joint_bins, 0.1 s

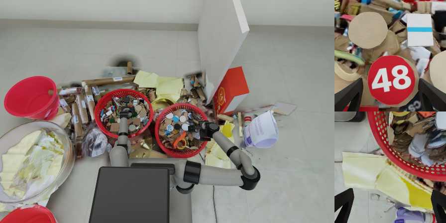R joints -80 94 -85 -129 2 24 -65, 295 -304 408, 1 0 -100, 100 1 1, 89. L joints -13 6 6 -75 3 46 -8, 616 260 173, 65 -1 -76, -1 -100 0, 62. Camera -131 -49 1504, 48 -1 -88, 0 -100 2

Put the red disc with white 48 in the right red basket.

128 128 128 128 128 128 128 253 128 128 128 128 128 128 128 175
